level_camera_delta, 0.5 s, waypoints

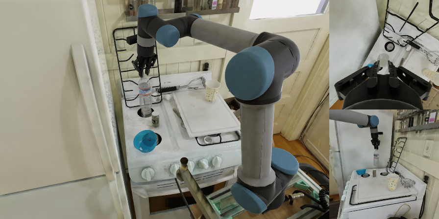R -95 502 909, -11 99 13, 74 0 67, 26. Camera 831, 0 62 78, 100 0 0

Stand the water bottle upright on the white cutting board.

R704503612502531500474
